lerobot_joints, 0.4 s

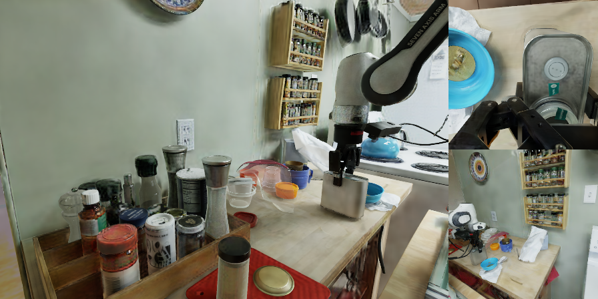R joints 5 -22 11 -169 8 147 12, 309 74 96, -2 1 -100, 9 100 0, 61. Camera 56 772 321, 73 -65 -20, -67 -75 1
{"j1.pos": 4.6, "j2.pos": -21.7, "j3.pos": 10.7, "j4.pos": -169.4, "j5.pos": 8.0, "j6.pos": 147.3, "j7.pos": 11.8, "grip.pos": 70}

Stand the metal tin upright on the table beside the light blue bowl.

{"j1.pos": 4.3, "j2.pos": -19.4, "j3.pos": 11.0, "j4.pos": -169.3, "j5.pos": 7.8, "j6.pos": 150.1, "j7.pos": 12.5, "grip.pos": 100}
